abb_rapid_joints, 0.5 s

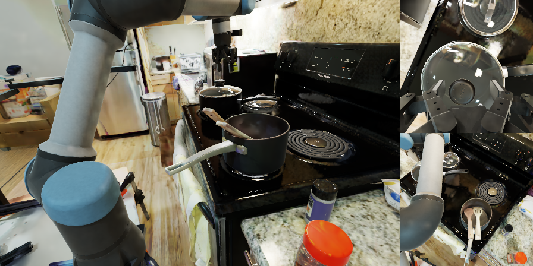R joints -138 -59 58 -94 -92 15, 459 587 260, 8 4 -100, 45 -89 0, 68. Camera 181 -315 404, 13 89 -44, 98 -18 -8
MoveAbsJ [-137.8,-58.7,57.5,-93.8,-91.7,15.3], vmax, fine, tool0;
g_MoveTo 67.9;

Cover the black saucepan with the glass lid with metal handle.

MoveAbsJ [-138.1,-58.1,56.2,-94.4,-92.0,15.9], vmax, fine, tool0;
g_MoveTo 68.3;
